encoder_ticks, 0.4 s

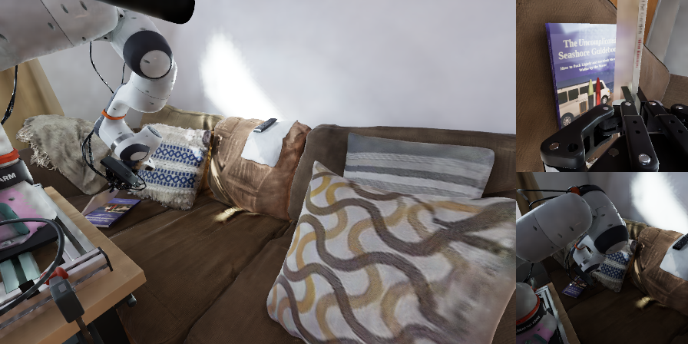R joints -20 70 41 -128 -11 164 -14, 286 358 156, -45 53 -72, -33 65 68, 7. Camera 26 -636 585, 73 55 -40, 60 -80 -1
1817,2848,2518,586,1920,3919,1891,7

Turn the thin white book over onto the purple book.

1857,2965,2523,686,1916,3942,1857,0
